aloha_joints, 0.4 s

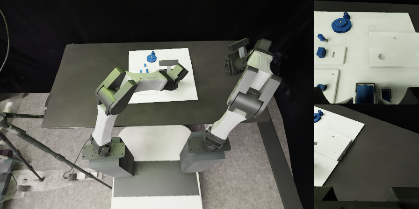R joints -33 95 70 -38 -37 -50, 349 -389 116, 64 31 -71, 43 -90 0, 28. L joints -53 118 79 -17 -36 -42, 343 -81 36, 74 -1 -67, 0 -100 1, 45. Camera -192 2 830, 46 -2 -89, -6 -100 -1
[-0.930, 2.053, 1.373, -0.299, -0.634, -0.738, 0.61, -0.583, 1.650, 1.220, -0.666, -0.654, -0.867, 0.38]

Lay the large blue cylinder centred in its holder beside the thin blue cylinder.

[-0.939, 2.005, 1.402, -0.376, -0.640, -0.737, 0.60, -0.583, 1.650, 1.220, -0.666, -0.654, -0.867, 0.38]
